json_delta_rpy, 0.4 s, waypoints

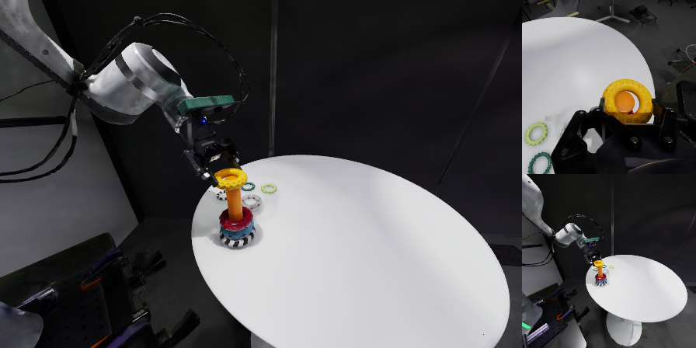R 475 -66 195, 12 -69 -72, -98 -19 2, 79. Camera 255 -416 428, 60 64 -48, 72 -69 -2

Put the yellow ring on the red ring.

{"arm": {"position": {"x": 4.2, "y": -3.2, "z": -77.7}, "rotation": {"roll": -0.5, "pitch": -0.9, "yaw": -0.6}, "grip": 0.73}}
